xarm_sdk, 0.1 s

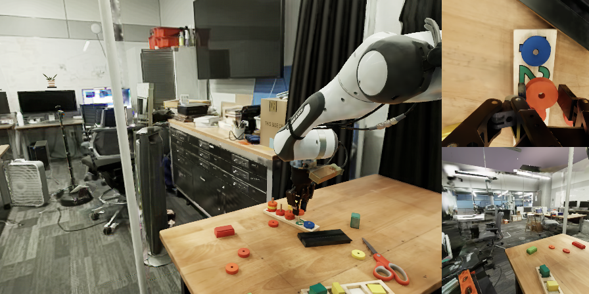R 594 -375 62, 1 -2 -100, 7 100 -2, 36. Camera 127 430 515, 72 -66 -24, -68 -73 -1
arm.set_servo_cartesian([594.5, -374.7, 61.9, -179.1, 0.5, 176.1])
arm.set_gripper_position(374)

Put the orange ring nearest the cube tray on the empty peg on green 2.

arm.set_servo_cartesian([597.7, -378.9, 55.9, -179.7, -0.3, 177.6])
arm.set_gripper_position(0)
